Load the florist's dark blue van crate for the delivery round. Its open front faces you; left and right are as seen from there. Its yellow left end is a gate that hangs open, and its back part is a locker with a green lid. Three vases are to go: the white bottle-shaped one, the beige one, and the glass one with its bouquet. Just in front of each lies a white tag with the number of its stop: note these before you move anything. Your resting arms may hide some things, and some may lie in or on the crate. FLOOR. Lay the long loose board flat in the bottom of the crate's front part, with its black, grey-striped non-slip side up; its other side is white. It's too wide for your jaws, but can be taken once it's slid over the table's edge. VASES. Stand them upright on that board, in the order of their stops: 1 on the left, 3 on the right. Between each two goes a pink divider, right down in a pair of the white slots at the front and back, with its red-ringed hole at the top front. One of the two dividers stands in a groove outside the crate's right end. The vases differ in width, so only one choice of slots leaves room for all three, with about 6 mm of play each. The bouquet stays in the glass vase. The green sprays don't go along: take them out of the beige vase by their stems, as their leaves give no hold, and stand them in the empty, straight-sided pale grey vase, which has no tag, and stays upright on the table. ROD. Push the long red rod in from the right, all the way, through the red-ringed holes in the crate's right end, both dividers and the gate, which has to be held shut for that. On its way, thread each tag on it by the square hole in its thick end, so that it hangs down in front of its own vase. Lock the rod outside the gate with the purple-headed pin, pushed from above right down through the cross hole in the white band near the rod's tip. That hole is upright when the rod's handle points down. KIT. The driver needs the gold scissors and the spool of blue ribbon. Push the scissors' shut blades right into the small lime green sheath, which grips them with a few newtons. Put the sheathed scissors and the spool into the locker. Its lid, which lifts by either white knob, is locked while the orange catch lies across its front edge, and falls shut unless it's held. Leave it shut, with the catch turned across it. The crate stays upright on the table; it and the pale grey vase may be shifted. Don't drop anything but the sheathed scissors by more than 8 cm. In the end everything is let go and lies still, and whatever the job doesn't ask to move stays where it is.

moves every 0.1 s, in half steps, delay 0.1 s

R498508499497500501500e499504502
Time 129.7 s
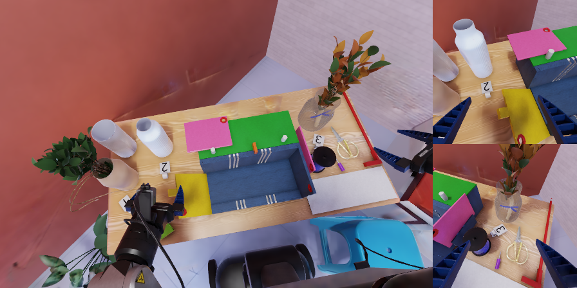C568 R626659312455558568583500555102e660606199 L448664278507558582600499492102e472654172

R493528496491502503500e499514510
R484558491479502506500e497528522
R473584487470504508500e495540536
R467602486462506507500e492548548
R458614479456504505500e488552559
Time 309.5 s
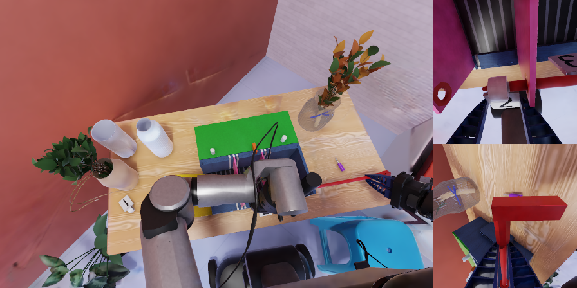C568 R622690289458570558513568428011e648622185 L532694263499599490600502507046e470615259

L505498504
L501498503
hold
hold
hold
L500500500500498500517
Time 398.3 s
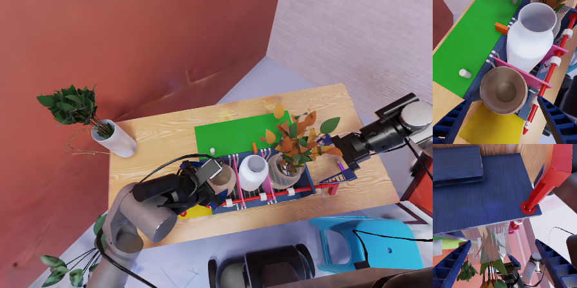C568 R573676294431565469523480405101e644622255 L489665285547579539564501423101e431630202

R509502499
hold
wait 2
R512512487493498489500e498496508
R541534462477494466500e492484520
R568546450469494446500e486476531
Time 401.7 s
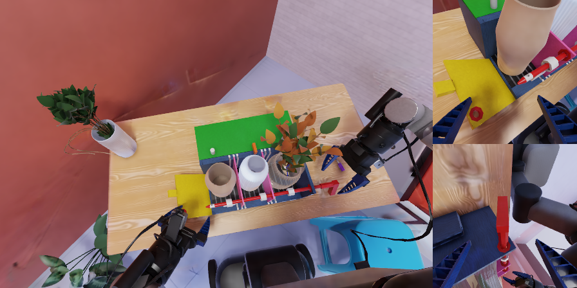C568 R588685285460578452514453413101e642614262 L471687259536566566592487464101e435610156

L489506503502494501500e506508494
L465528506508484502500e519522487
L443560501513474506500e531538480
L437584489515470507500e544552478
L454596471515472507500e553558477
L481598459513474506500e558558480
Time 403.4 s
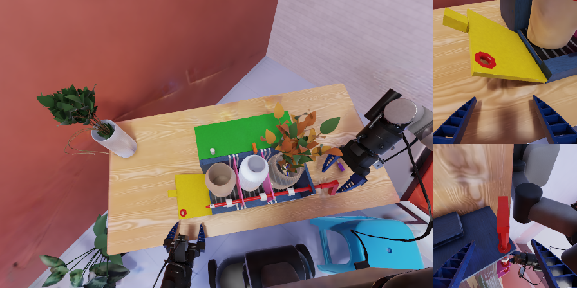C568 R587686284460578452514454413079e642615261 L461716250508553584600500491077e453628149

R491520489500498500471 L502498513500500500460
R491518489498498499484e499498504 L505498525500500500460
R490520486498500499494e499496504 L505496531502500501462
R495514494 L501496523502500501478
R497504497500498500460 L504494522
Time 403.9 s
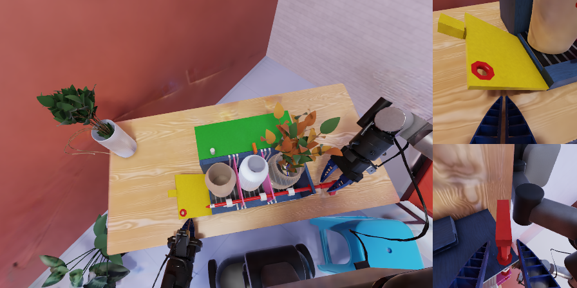C568 R585691281461578451514453413041e642616261 L462716255508553585600500491002e455631150

R498500499500498500460 L507492523
R500500500500500500474 L506492521
R501500503514500502483 L505488510
R501500504528500504483 L510482503
R501500503534500506483 L510478501
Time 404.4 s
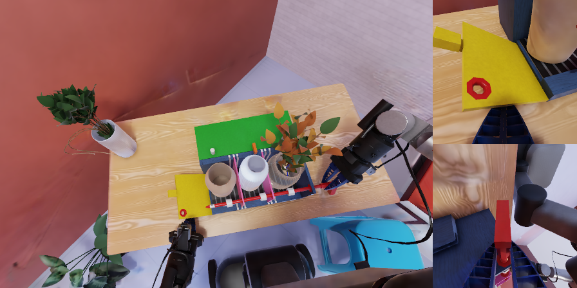C568 R584692281460580456515459410018e644614259 L464714259508552585600500491000e457633150

R501500503534500506490 L512478502
R501500503534500506490 L511478504
R501498503534500506490 L511478504
R501498503532500506490 L514478502
R501498503532500506490 L516480503
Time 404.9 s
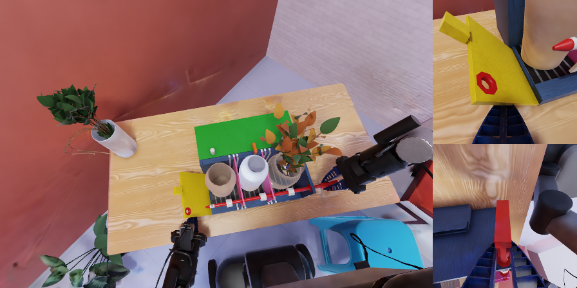C568 R584692282455587479517486403018e655608248 L466709259508553585600500491000e461632147

R502498501518500503490 L516482503
L516482503
L518484503
L518486503
L520488504
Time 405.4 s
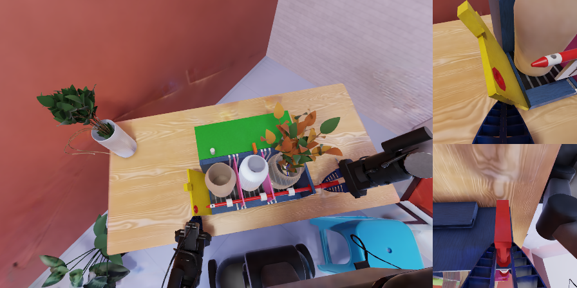C568 R585692282453588491517499401018e659603242 L471705260508552585600500491000e467633145

L520488502
L520488502
L522492503
L514496502
L515496500
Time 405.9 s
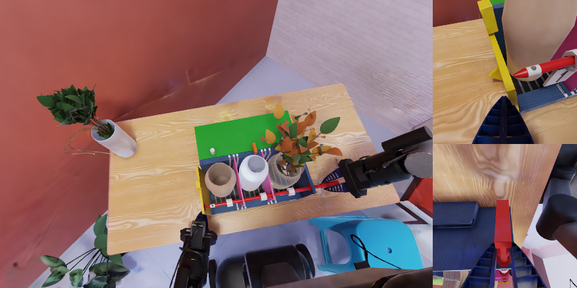C568 R585692282453588491517499401018e659603242 L476702261508552585600500491000e474634144

L516496501
L516496501
R496500501 L509500499
R494500500 L506500500
R492500500e498494506 L504500499
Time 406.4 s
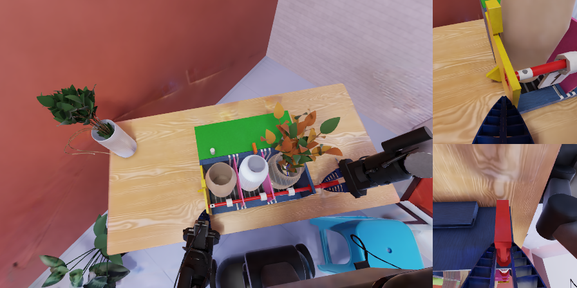C568 R584692282453588491517499401018e659603242 L478701262507552585600501491000e477635143

R492500500e498494506 L504500499
R492500500 L506500500
R492500500 L506500500
R488500498 L504500499
R487500500 L504500499
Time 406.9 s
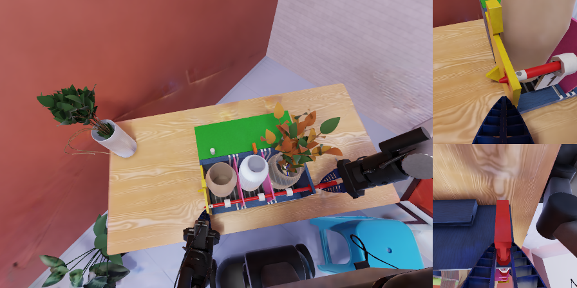C568 R582691281453588491517499401018e658603243 L478701262507552585600501491000e477635143

R492500500 L504500499
R492500500
R490502499
R490500499
R492500500
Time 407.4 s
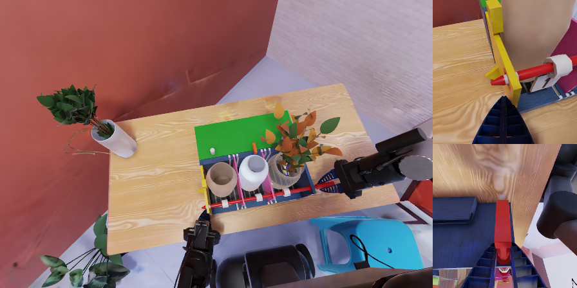C568 R580691281453588491517499401018e658604244 L479701262507552585600501491000e477635143

R490500499
R488500498
R486500498
R490500499
R492500500
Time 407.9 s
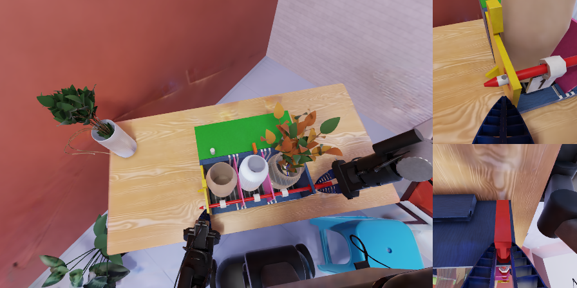C568 R578691281453588491517499401018e657605244 L479701262507552585600501491000e477635143

R492500500
R490500499
R490500499
R494500500
R494500500
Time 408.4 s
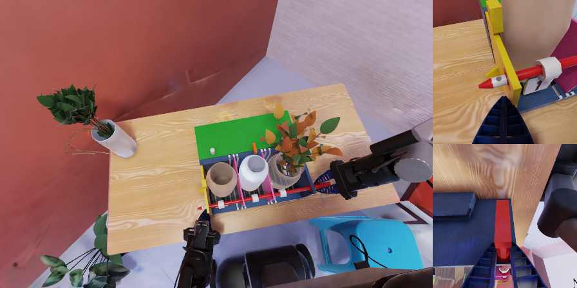C568 R577691281454588491517499401018e657606245 L479701262507552585600501491000e477635143

R494500500
R494500498
R494500498
R494500500
R494500500
R494500498
R494500498
R494500500
R494500500
R494500498
R494500498
R494500500502500501519
R494500500502500501519
R496500499500500500515
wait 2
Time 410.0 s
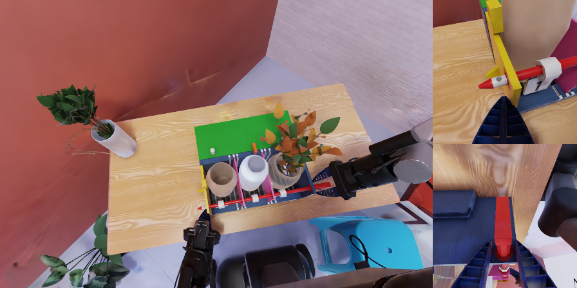C568 R576691281453588492517500401035e657606245 L479701262507552585600501491000e477635143

hold
hold
R508492500
R514482502
R516478503
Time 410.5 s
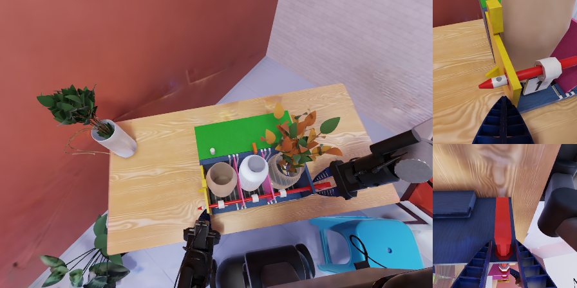C568 R577690281454588492517500401035e657605245 L479701262507552585600501491000e477635143

R516478503
R518478503
R516480503
R508490500
R503496499
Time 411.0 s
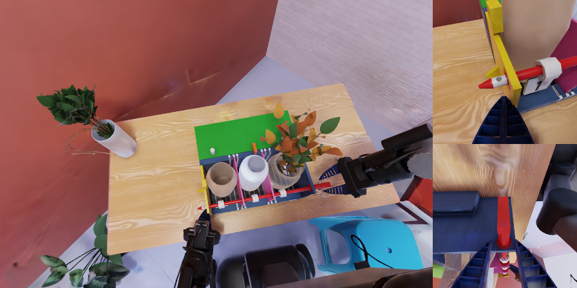C568 R581685282454588492517500401035e659599244 L479701262507552585600501491000e477635143

hold
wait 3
R508500500498506499500e503494497
R525498506494518492500e506480495
R542498513490532486500e506468494
R551494518490538484500e506460494
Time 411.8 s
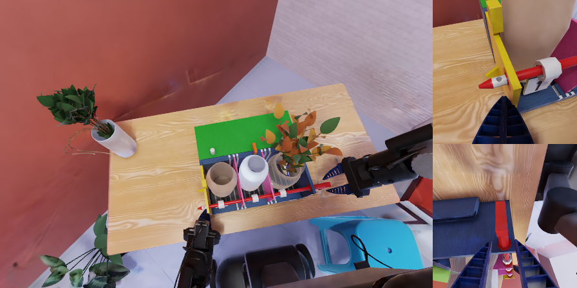C568 R584685282456590493507495400035e660596243 L479701262507552585600501491000e477635143

R548494515492536485500e506460494
R533496508497522491500e504472495
R513498504499508496500e501490498
hold
hold
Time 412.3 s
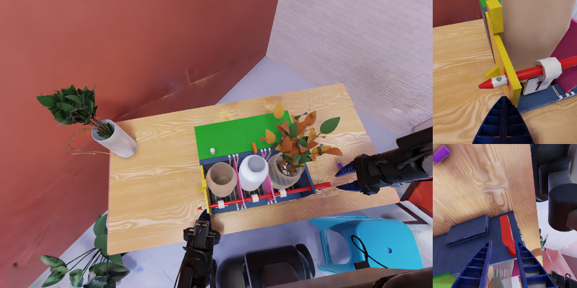C568 R593684284464593497485491402035e661590242 L479701262507552585600501491000e477635143

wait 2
R501502503e500502500
R506510508499508497500e500506500
R517520520497520495500e499510502
R525528527498526493500e500514500
R532536533499534491500e498518499
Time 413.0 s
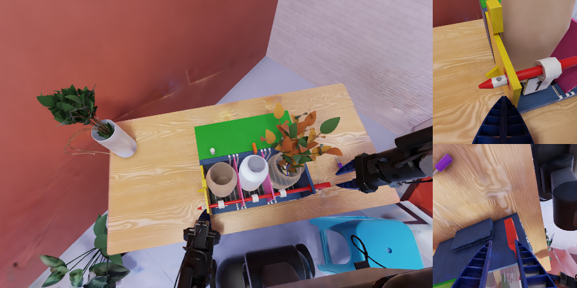C568 R595686287466594499476490403035e660591242 L479701262507552585600501491000e477635143

R535542536498540493500e498522499
R541546536498542493500e498524499
R546550535499546491500e496526501
R548554534499546491500e496528501
R547552531500546492500e495530503
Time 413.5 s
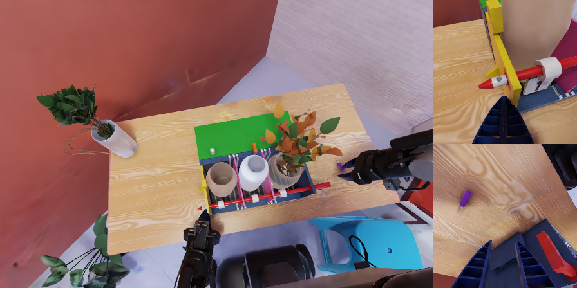C568 R605698297475596510440493420035e660597242 L479701262507552585600501491000e477635143

R547550531500546494500e494528500
R543548524501542496500e493528502
R541544523502540494500e494524500
R535540515501536496500e493524502
R531534514503530497500e494520500
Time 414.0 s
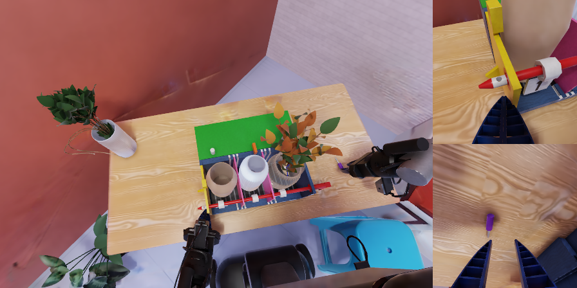C568 R616709305486597519413498451035e658604243 L479701262507552585600501491000e477635143

R526528510503524497500e496516501
R519522506501516498500e496512501
R511514504500510500500e497508501
R505506504e500504500
hold
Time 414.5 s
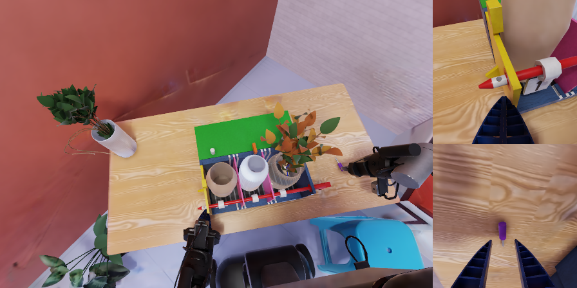C568 R621715307491597523406500466035e657607243 L479701262507552585600501491000e477635143

hold
hold
hold
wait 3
R500512500
R500524500
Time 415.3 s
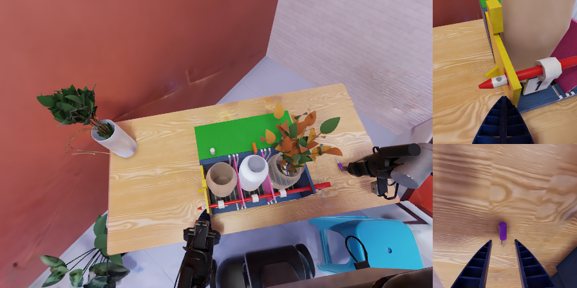C568 R621715307492597523406500466035e657608243 L479701262507552585600501491000e477635143

R500528500
R500516500
R500514500
R500518500
R499522497
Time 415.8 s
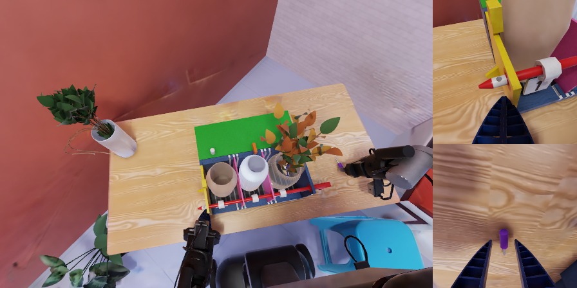C568 R622720307492597523406500466035e656611243 L479701262507552585600501491000e477635143

R498520499
R498512499
R500504500500498500465
R500502500500498500465
R500502500500500500479
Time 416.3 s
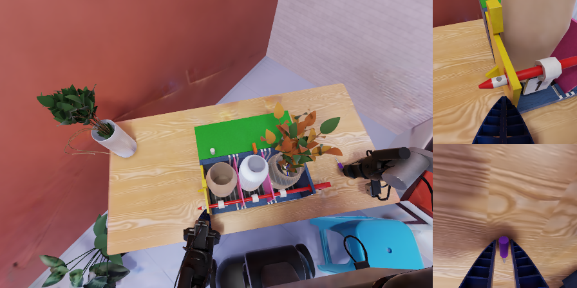C568 R622724307492597523406500466017e655614243 L479701262507552585600501491000e477635143

R498500499500500500487
R498500499500500500488
R498500499500500500488
R498488499
R499476497
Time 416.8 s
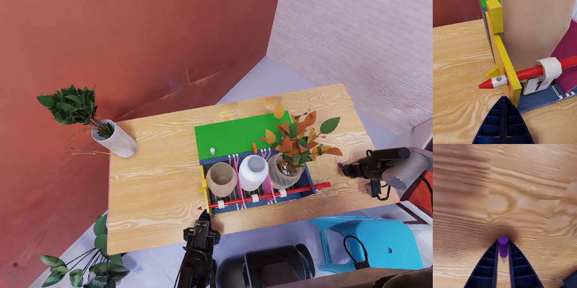C568 R621723307492597523406500466013e655614243 L479701262507552585600501491000e477635143

R502476501
R502476501
R502472501
R502476501
R502488501
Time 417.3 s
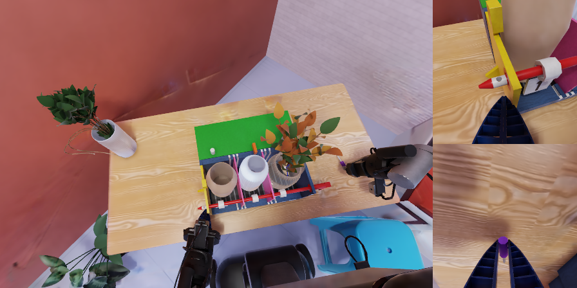C568 R621717307491597523406500466013e657609243 L479701262507552585600501491000e477635143

R503496499
hold
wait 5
R485490502499498502490e501494504
R441458503499492510490e500480513
R387418500498484518490e501462525
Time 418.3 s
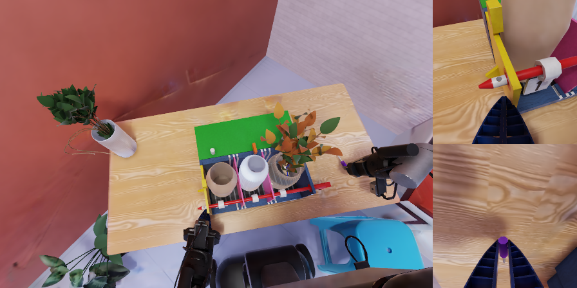C568 R619714307490597522406498465013e657607244 L479701262507552585600501491000e477635143

R354386484495474522490e499446531
R345368452491468522490e499434531
R358366418490464520490e499428525
R386378394488464513490e497428516
R420400385487466507490e497438510
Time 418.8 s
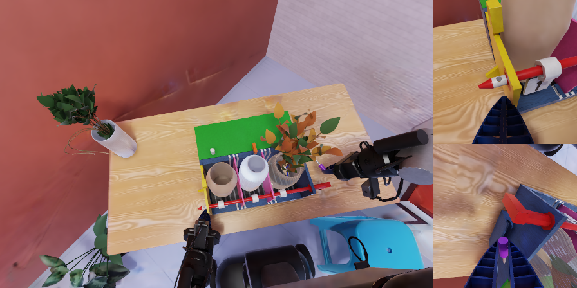C568 R583685293468594507420477445013e657593250 L479701262507552585600501491000e477635143

R451426401491472503490e497452503
R476458436494482500490e497470501
R493484477498494499490e497488503
R499496497
hold
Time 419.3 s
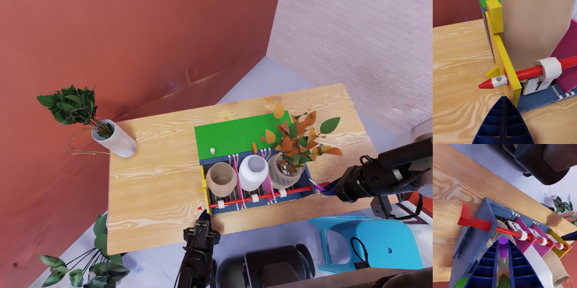C568 R574672275466594495430471435013e657584251 L479701262507552585600501491000e477635143

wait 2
R490500497499500502490e499506504
R465500485492504512490e498516508
R430494470480508523490e494528513
R404488458469516532490e490540520
R378474456464522543490e485552521
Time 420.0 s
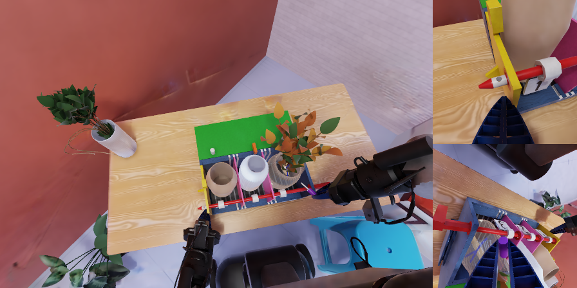C568 R564670270454588488431456442013e655588252 L479701262507552585600501491000e477635143

R364460454454526548490e480562523
R356448457445530550490e473572525
R353436473438536550490e465578525
R357428487431542548490e459582523
R369434505426544542490e452584519
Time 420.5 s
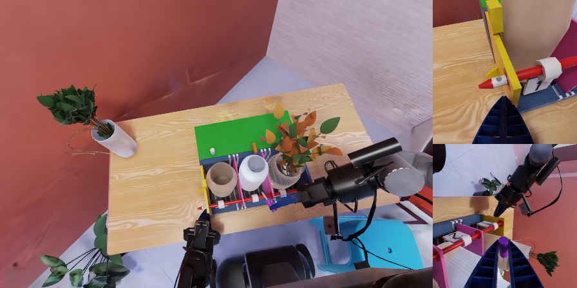C568 R530658261419552474449415487013e650603258 L479701262507552585600501491000e477635143

R381446520422544536490e445584514
R393466534418544529490e438582510
R405494536419542519490e436578505
R413520532419538511490e431572500
R421542519421534505490e430566497
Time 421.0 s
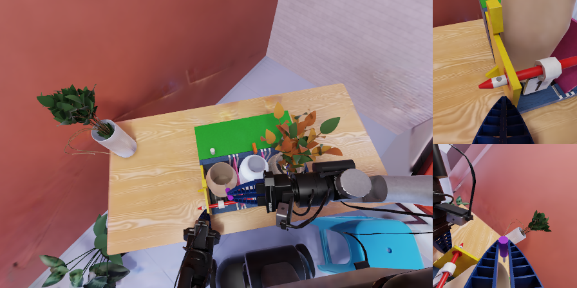C568 R497646269400508496491430571013e634625261 L479701262507552585600501491000e477635143

R431562506428530496490e431558493
R439572487434524490490e435550488
R447576475439520487490e439544487
R457570464449514488490e447534488
R468560463462510488490e457526489
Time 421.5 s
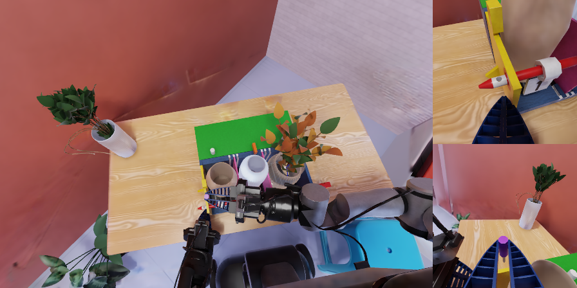C568 R481662269402517514511485598013e618638259 L479701262507552585600501491000e477635143

R477546468472506489490e468520490
R486528479483502495490e481512494
R494512492e492504498
R499506497
hold
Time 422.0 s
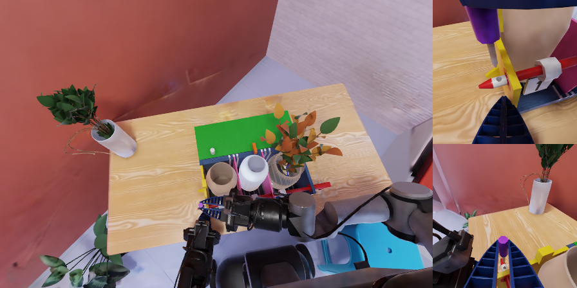C568 R477670264404525514514502599013e612642258 L479701262507552585600501491000e477635143

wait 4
R502510501502500501490
R502518501
R501516503
R501512503503500503490
R501514503
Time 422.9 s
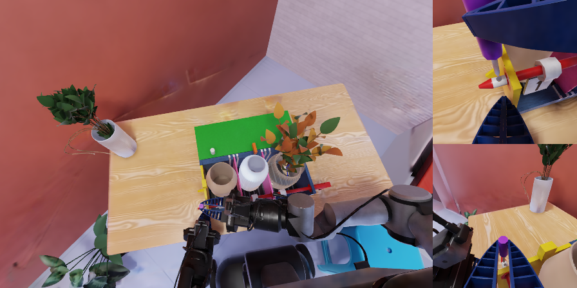C568 R477673263404524513514501599013e612643256 L479701262507552585600501491000e477635143

R503514505
R501510504
R499510504
R499508504
R499506504
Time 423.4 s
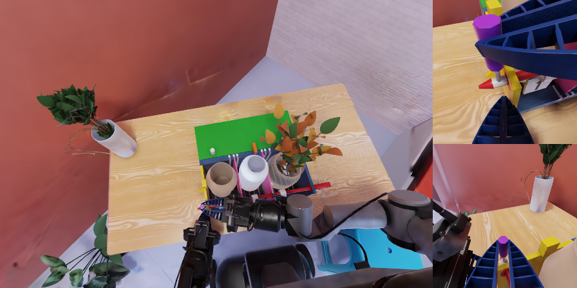C568 R477676263404524513514501599013e612645253 L479701262507552585600501491000e477635143

R499508502
R501510503
R501512503
R502514501
R500510500
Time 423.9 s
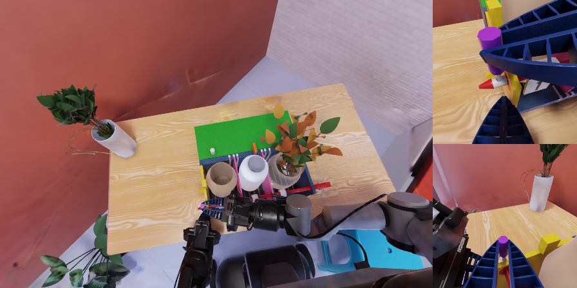C568 R477678263404524514514500599013e612646252 L479701262507552585600501491000e477635143

R499508502
R500508500
R500508500
R502510501
R502506501
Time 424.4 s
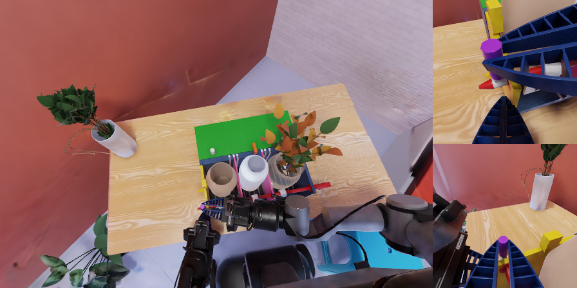C568 R477680263404523514514500599013e611647251 L479701262507552585600501491000e477635143

R500508500
R500510500
R500510500
R500508500
R500504500
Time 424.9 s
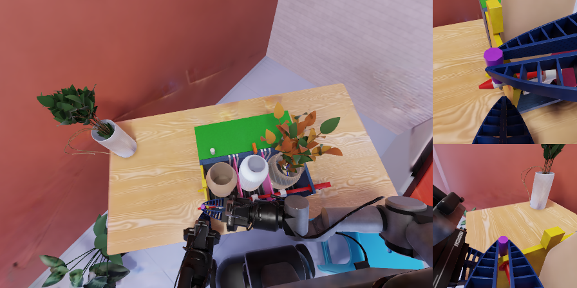C568 R477682263404524514514500599013e611648250 L479701262507552585600501491000e477635143

hold
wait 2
R500500500500500500520
R500500500500500500520
R500500500500500500515
hold
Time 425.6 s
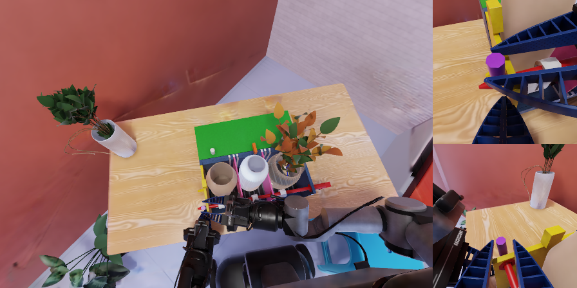C568 R477682263404524514514500599030e611648249 L479701262507552585600501491000e477634143

hold
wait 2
R508496500 L497500491
R515492500 L493500483
R517492499 L489502480
R515494498 L487502481
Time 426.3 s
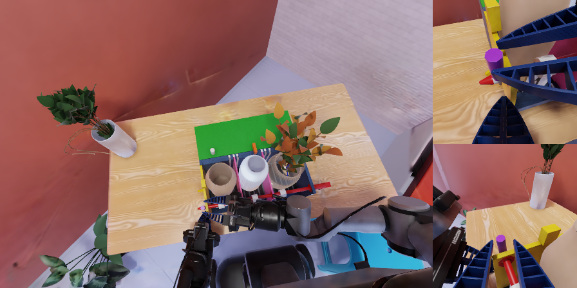C568 R479681263404523513514500599031e613647249 L479701260508552585600500490000e475633142

R509496499 L488502486
R509496499 L488504486
R511496499 L488504486
R511496499 L488506484
R511496499 L488504486
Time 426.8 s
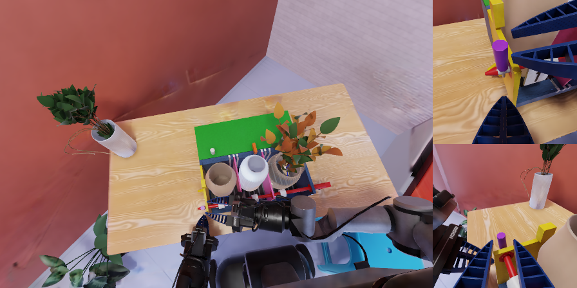C568 R481680263404523513514500599031e615646249 L477701257508552585600500490000e472630141

R509496499 L488504486
R508498500 L487504488
R508496500 L489504488
R506498500 L490504491
R506498500 L492504493
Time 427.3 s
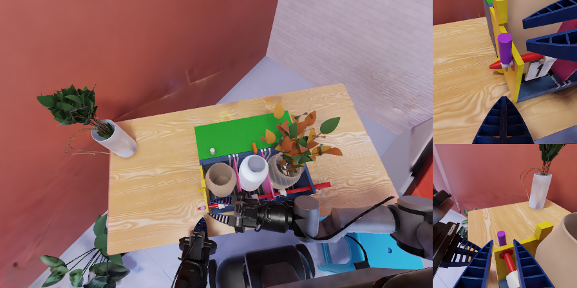C568 R483679262404523513514500599031e617646249 L476701254508552585600500490000e470627140

R509496499 L493504496
R511496499 L493504496
R510496501 L493502496
R510496501 L494502498
R510494501
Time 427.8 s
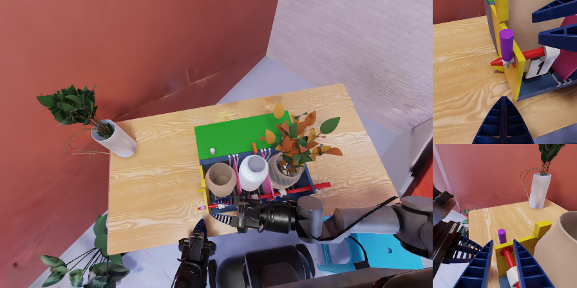C568 R485679262404523513514500599031e619645249 L475701254508552585600500491000e470627140

R510494501
R508496502
R504498501
hold
hold
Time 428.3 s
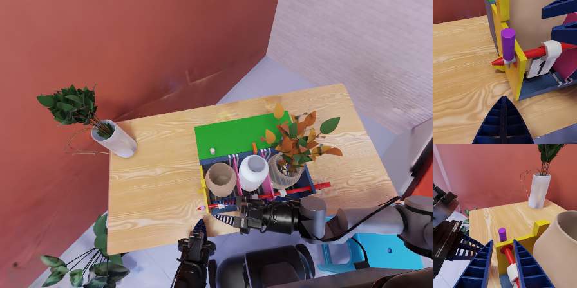C568 R487678262404524513514500599031e621644249 L475701254508553585600500491000e470627140

hold
hold
hold
hold
hold
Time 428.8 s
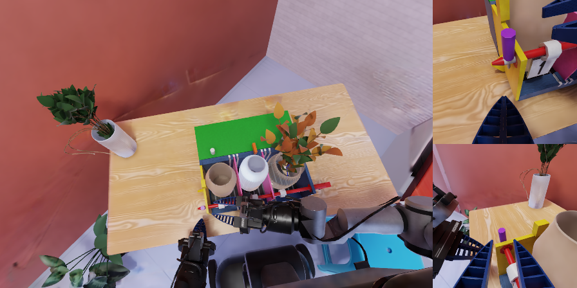C568 R487678262404524514514500599031e621644249 L475701254508553585600500491000e470627140

hold
hold
hold
hold
hold
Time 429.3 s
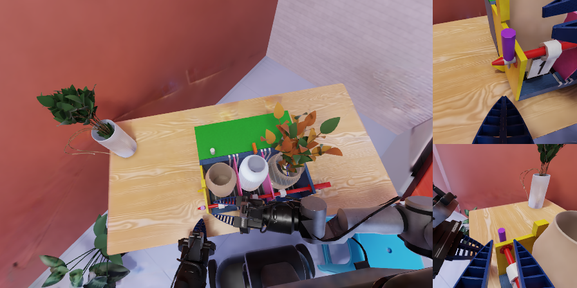C568 R487678262404524514514500599031e621644249 L475701254508552585600500491000e470627140

done
